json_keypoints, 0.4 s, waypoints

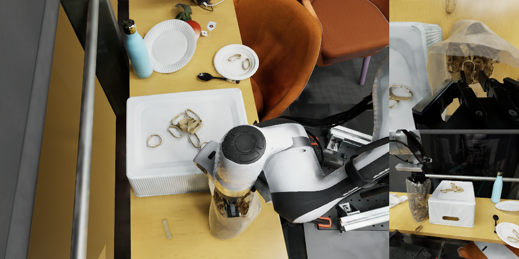R 576 125 177, 0 0 -100, -15 99 1, 31. Camera 640 332 985, 4 -44 -90, -100 -6 -1
{"arm": {"points": [576.7, 124.5, 296.5, 580.1, 100.0, 176.4, 572.4, 150.0, 176.7]}}

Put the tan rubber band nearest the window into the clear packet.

{"arm": {"points": [582.5, 129.8, 370.9, 586.4, 105.1, 250.9, 577.5, 154.7, 251.0]}}
